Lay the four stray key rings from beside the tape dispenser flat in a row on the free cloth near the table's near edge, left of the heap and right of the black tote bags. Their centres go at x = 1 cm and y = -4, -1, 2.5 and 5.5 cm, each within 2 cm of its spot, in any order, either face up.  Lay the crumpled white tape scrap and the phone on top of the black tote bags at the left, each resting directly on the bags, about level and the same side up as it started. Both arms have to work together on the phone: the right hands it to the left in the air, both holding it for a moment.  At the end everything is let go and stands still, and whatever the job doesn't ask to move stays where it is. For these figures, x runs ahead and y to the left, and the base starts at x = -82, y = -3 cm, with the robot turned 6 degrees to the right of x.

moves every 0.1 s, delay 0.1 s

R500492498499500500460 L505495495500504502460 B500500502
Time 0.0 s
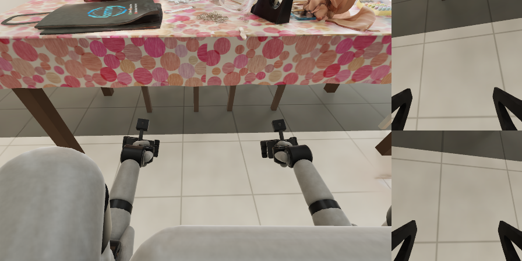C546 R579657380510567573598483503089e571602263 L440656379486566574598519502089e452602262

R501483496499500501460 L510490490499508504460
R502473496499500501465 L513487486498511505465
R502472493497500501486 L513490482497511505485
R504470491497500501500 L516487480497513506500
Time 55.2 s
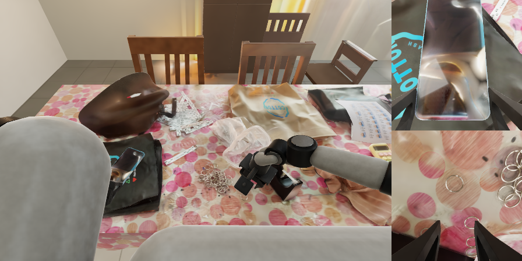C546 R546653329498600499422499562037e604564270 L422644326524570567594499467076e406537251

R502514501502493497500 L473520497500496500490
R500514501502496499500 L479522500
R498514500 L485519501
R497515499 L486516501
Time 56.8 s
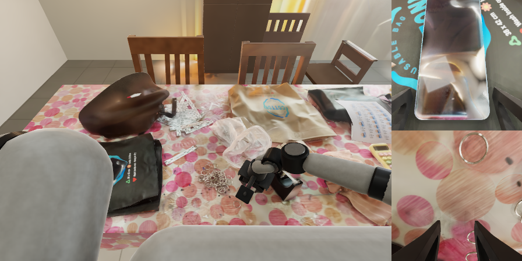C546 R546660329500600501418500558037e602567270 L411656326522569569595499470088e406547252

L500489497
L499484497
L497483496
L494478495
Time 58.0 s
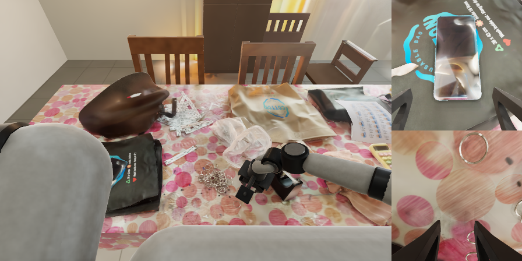C546 R546660329500600501418500558037e602567270 L408641322523569568595500469088e405531249

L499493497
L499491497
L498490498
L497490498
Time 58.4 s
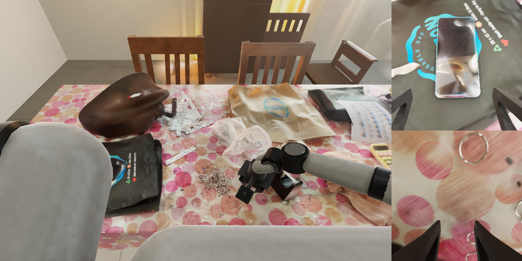C546 R546660329500600501418500558037e602567270 L407638321523570568595500468088e406529249

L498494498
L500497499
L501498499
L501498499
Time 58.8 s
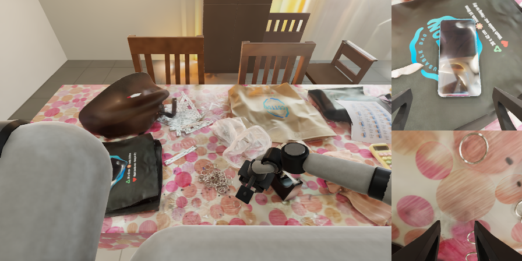C546 R546660329500600501418500558037e602567270 L407637320523569568595500469088e406528248

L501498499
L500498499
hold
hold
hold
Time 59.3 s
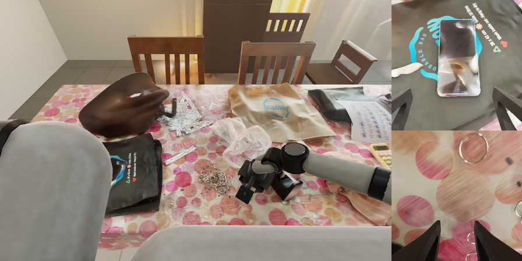C546 R546660329501600501419500559037e602568270 L407637320523569568595499469088e406527248

hold
R495497496499507500500
R491494491500513500500
R487493485499516500500
R487493481498517500500
R491494482498518499500
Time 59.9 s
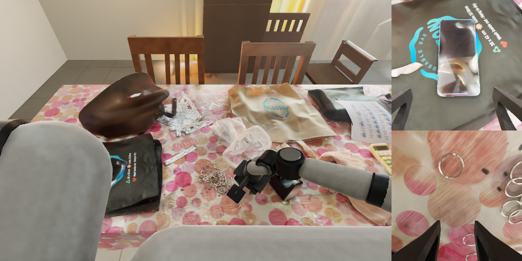C546 R541658326500600502432498573037e602569268 L407637320523569568595499469088e406527248

R489493482498518500500
R488493482498518500500
R488492483498518499500
R491495489498510500500
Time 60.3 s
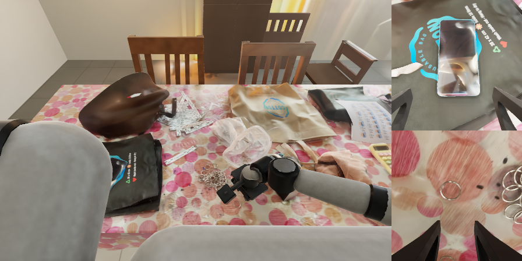C546 R537656319501600500454500589037e601573266 L407637320523569568595499469088e406527248

R490499491499508501500
R493501491499511500500
R490502489499511500500
R493500492499505500500
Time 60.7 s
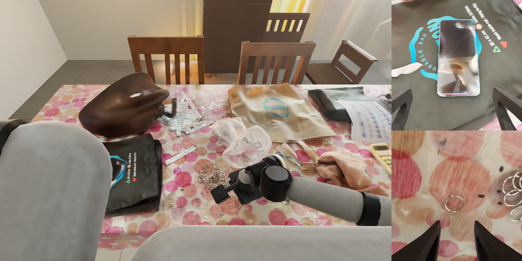C546 R533656316500600500467500594037e599576265 L407637320523569568595499469088e406527248

R497501497
R500503500
R500506500
R501507499
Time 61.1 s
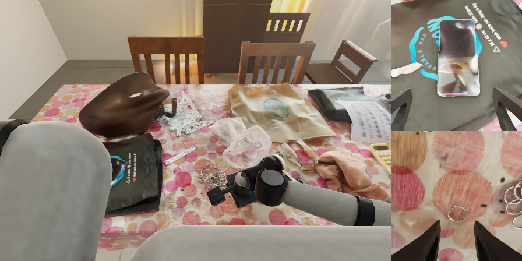C546 R532658315500600500467501594037e598578264 L407637320523569568595499469088e406527248

R500507500
R499504501
hold
R500499502
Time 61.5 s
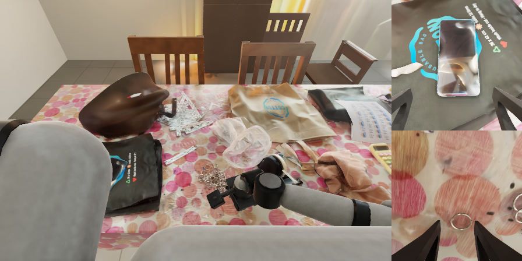C546 R532660314500600499467501594037e597579264 L407637320523569568595499469088e406527248

R501499502
R501498502
R501498502
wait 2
R502503503
R503506504500501501500
R502507502
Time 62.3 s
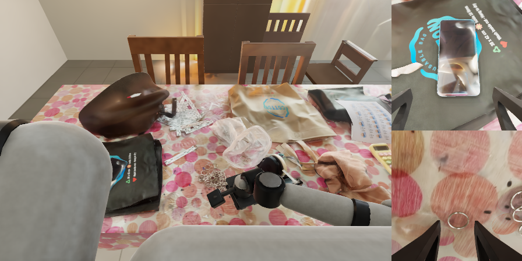C546 R533661317500600501468499595037e597579264 L407637320523569568595499469088e406527248

R499506498
R498506497
R498505499
R498503499499500500494
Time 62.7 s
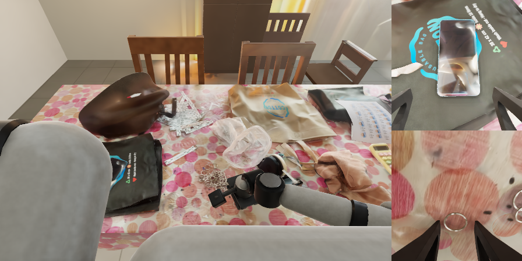C546 R533663317500600500468500595037e597580263 L407637320523569568595499469088e406527248

R498503498499500500493
R499503498499500500494
R499500498
R499500497500500501488
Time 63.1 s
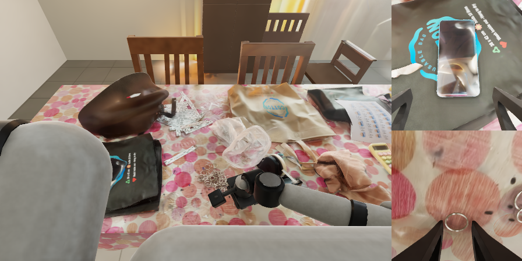C546 R533663317500600500468500595031e597580264 L407637320523569568595499469088e406527248

R499500497500500500488
R499501498499500500494
R500501498499500500495
R500491497499500500495
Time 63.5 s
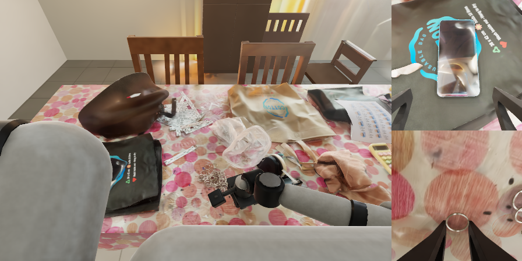C546 R533663317500600500468500595024e597579264 L407637320523569568595499469088e406527248

R500482497499500500495
R500475498499500500505
R503475500
R503486498
